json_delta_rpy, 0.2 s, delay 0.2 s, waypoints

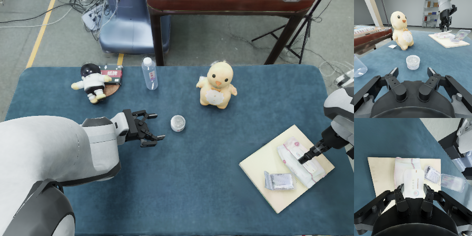R 412 -521 64, -33 35 -87, -38 80 47, 57. L 549 28 65, 30 -83 -47, -94 -34 0, 85. Camera 245 -33 851, 39 -1 -92, -2 -100 0

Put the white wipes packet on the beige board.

{"right": {"position": {"x": 18.3, "y": -4.3, "z": 0.7}, "rotation": {"roll": 0.6, "pitch": -1.1, "yaw": 2.3}, "grip": 0.19}, "left": {"position": {"x": -0.6, "y": 0.9, "z": -0.4}, "rotation": {"roll": -0.2, "pitch": 0.2, "yaw": -0.1}}}
